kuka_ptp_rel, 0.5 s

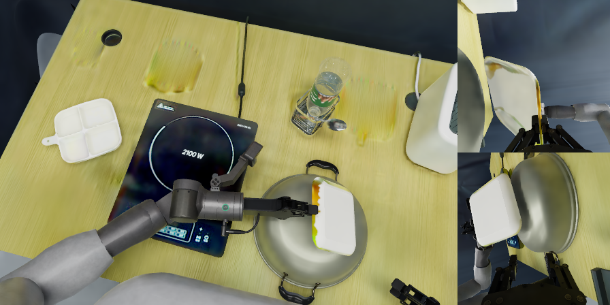R joints -51 102 -31 -98 129 5 63, 213 -303 130, 46 81 -38, -18 -33 -93, 41. L joints -6 27 43 -95 -108 39 -14, 311 -105 192, 18 -98 5, 0 5 100, 3. Camera 131 21 884, 34 9 -93, 25 -97 0

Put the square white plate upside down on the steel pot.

R: GRIP(40.3)
L: PTP_REL {A1 0.87, A2 1.88, A3 0.63, A4 2.80, A5 3.89, A6 -0.55, A7 -3.55}
L: GRIP(3.1)
